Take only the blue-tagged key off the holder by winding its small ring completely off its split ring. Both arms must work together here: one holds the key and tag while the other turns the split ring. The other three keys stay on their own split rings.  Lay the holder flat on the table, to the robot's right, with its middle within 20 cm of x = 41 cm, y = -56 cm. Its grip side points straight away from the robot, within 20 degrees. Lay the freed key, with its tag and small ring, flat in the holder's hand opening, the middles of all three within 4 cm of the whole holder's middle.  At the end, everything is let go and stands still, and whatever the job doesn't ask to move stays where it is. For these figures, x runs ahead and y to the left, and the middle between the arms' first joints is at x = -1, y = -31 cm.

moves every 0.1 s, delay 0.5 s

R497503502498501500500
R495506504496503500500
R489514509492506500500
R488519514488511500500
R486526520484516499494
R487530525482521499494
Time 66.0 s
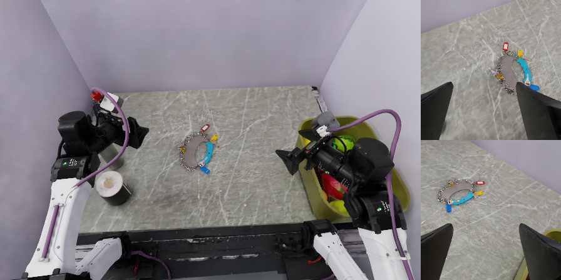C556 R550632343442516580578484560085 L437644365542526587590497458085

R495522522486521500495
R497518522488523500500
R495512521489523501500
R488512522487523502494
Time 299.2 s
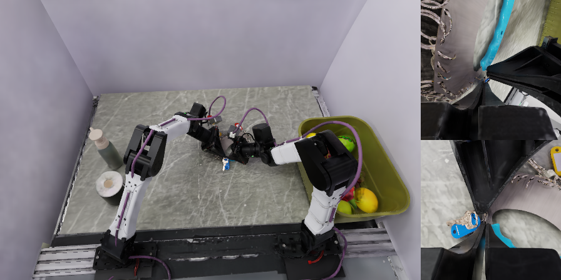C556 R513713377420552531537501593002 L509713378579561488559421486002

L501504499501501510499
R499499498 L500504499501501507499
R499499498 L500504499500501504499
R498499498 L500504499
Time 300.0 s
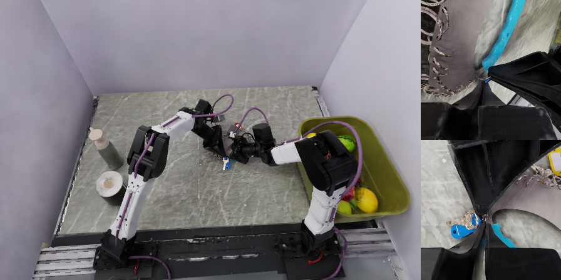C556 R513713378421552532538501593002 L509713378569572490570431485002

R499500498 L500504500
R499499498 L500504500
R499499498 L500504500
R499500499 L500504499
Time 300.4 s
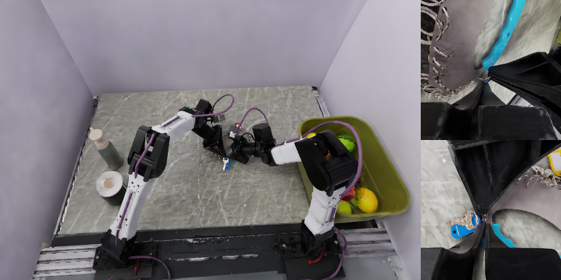C556 R513713378421552532537501593002 L509713378568572489571431484002

R499500499 L499503499
L499503500
L499502501
hold
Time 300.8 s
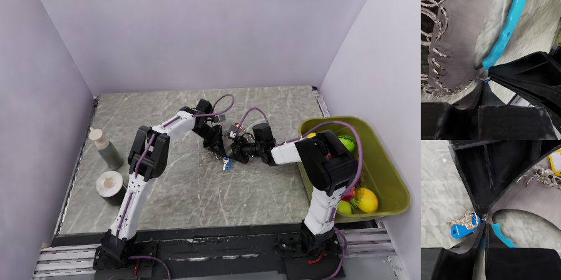C556 R513713378420552532537501593002 L510713378569572489570431484002

hold
hold
hold
hold
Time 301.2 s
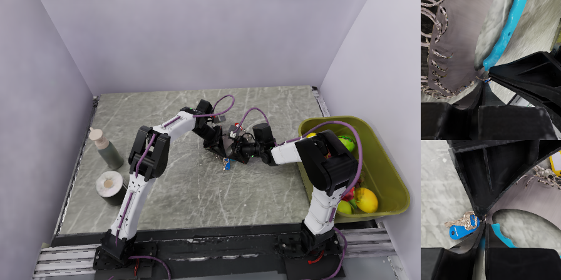C556 R513713377420552531537501593002 L510714378568572488570431484002

L500501502
R499500499500500500514 L500501502
R499500499500500500506 L500501502
R499500499500500500505
R497499499 L502499502
R497499500 L502498502
R498499500 L502498502
R498499500 L502498501
R496499500498500495500 L502498501
R495499500496500491500 L502498501
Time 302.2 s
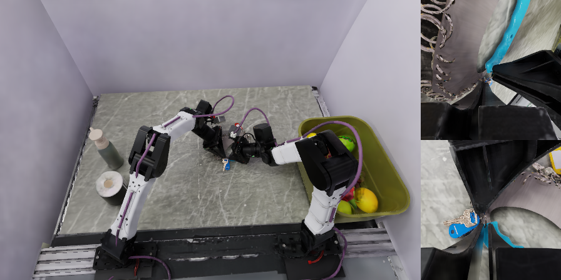C556 R514713377420552531537501593006 L509714378568572488571431485002

R494498502494500487500 L502498501
R494498502494499484500 L502497500
R496498501494499483500 L503496499
R498498500493499483500 L503497499
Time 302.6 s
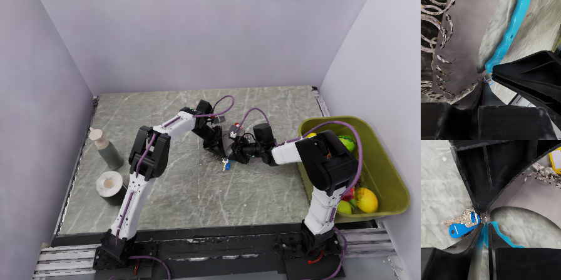C556 R514713377421552531538502593006 L509714378568572488571431485002

R499500499492499483500 L503497500
R500502497491499483500 L503497500
R500504497491499483500 L503497500
R500503496491499483500 L502497500
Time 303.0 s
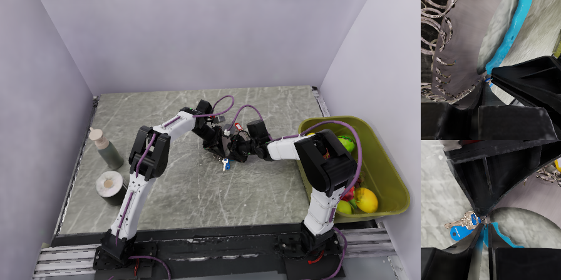C556 R512713378428564529538501592006 L509715378567573489572432485002

R501503496493499487500 L502497500
R501502496495499492500 L502497500
R501502496497499496500 L502497500
R499500497 L502497500
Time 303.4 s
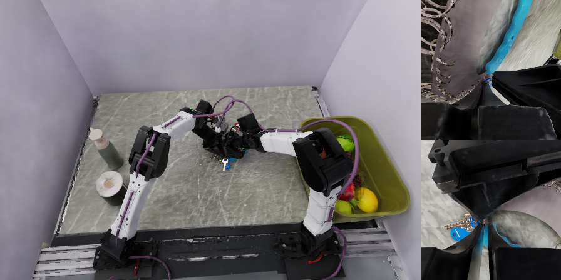C556 R511712379441577525539500592006 L509715378567573489572432485002

R496498500 L502497500
R495497500 L502497500
R495497501 L501498500
R495497501 L501498500
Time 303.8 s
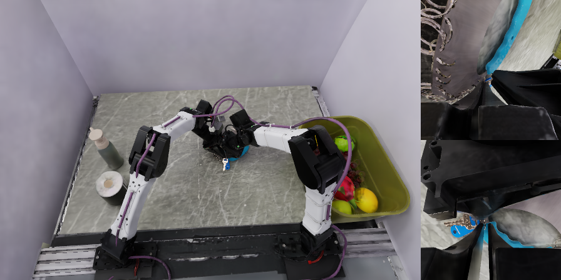C556 R512714378448583522539500592006 L509715378567573489572432485002

R496498500
R497499499
R498500499
hold
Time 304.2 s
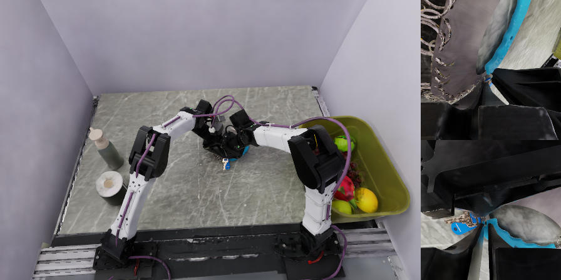C556 R512713378449583521539500592006 L509714378568573489571431485002

hold
R499500499 L499499500
R499500499 L499499500
R499500498 L498498499
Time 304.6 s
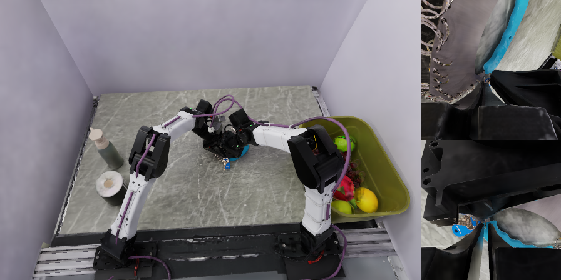C556 R511713378449583521538500592006 L509714378568572488571431485002

R499500498 L498498498
R498500498 L498497498
R498501497 L497497497
R499501498 L497497497
R500501498 L497497498
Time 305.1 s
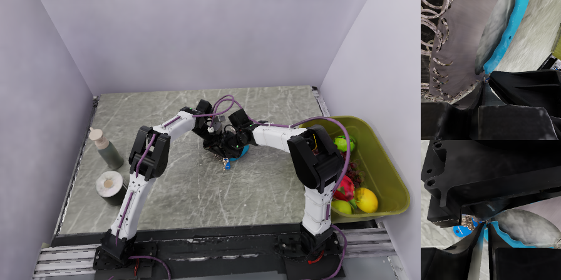C556 R511713378448583520538501593006 L509714378568572488571431485002

L498495499
L498495499
L498495499
L498495500
L498495501
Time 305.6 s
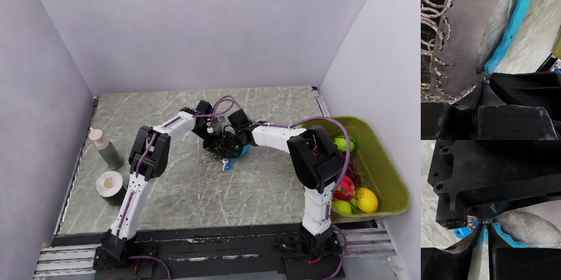C556 R511713378448583520537501593006 L509715378568572488571431485002

L498495502
L498496501
R500498500 L498497502
R500498500 L499497501
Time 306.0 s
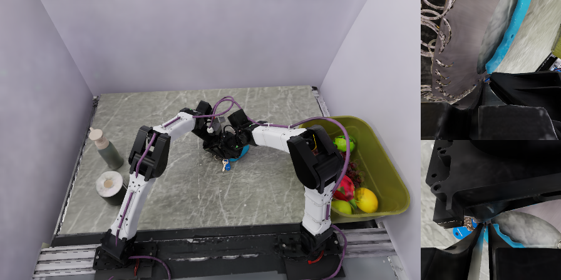C556 R511714377448583520537501593006 L509715377568572487571431485002

R500498500 L499497502
R500498500 L499497502
L499498502
L500498501
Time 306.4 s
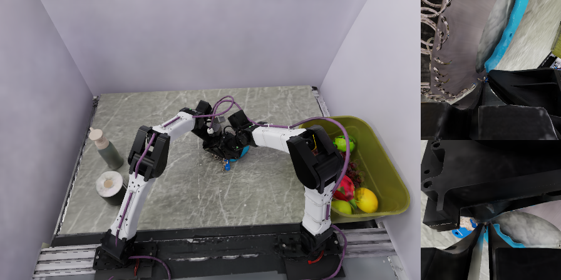C556 R511714377448583520537501593006 L509714377568572487571431485002

L500498501
L500498501
hold
hold
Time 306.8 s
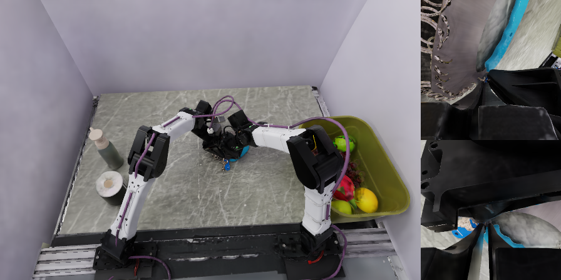C556 R510714377448583521538501593006 L509714377568572488571431485002

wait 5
R502500499
R503499498
R503499497
R503499497
R502499499
hold
hold
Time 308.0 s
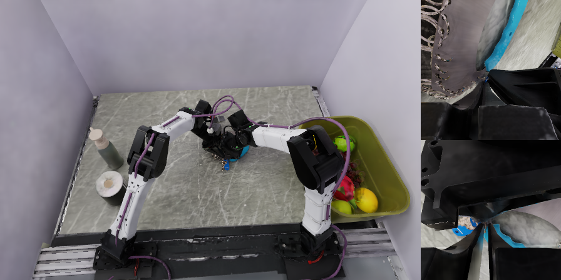C556 R511713377448583520538501593006 L508714377568572488571431484002

R500498502
R500498502
R500499502
R500499502
